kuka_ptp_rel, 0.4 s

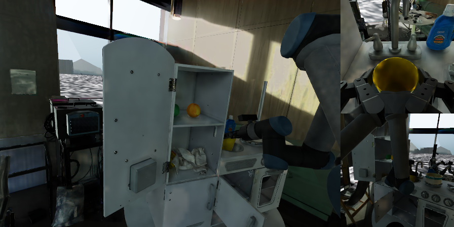R joints -223 -45 125 -228 -65 -14, 607 -245 502, 85 -22 -48, -25 -97 0, 75. Camera 143 510 780, 78 -59 -21, -59 -80 8

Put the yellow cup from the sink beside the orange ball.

PTP_REL {A1 -0.01, A2 -3.22, A3 0.61, A4 2.61, A5 0.01, A6 -0.01}
GRIP(62.5)
